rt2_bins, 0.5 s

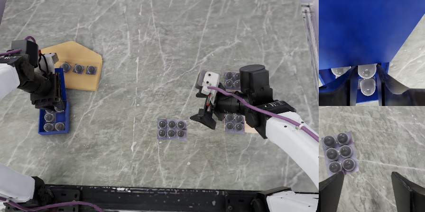R 274 -116 99, 22 83 -52, 97 -24 3, 67. L 282 306 30, 13 -13 -98, 12 -98 14, 23. Camera 15 -10 833, 33 0 -94, 3 -100 1

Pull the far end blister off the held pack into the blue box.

0 109 159 118 127 128 151 54 128 128 128 128 128 128 206
